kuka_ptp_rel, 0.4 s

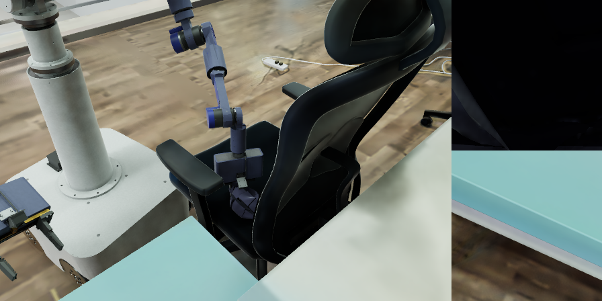R joints -85 69 106 -133 19 28 -10, 428 -425 813, 92 -1 -40, 11 -95 28, 82. L joints 14 98 -38 -42 -19 62 -3, 456 169 497, 9 -7 -99, -64 -77 -1, 43. Camera 906 -510 1353, -46 62 -64, 80 60 0

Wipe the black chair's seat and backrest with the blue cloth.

L: PTP_REL {A1 3.08, A2 -1.53, A3 0.15, A4 -4.95, A5 1.96, A6 1.53, A7 -1.57}
L: GRIP(29.7)
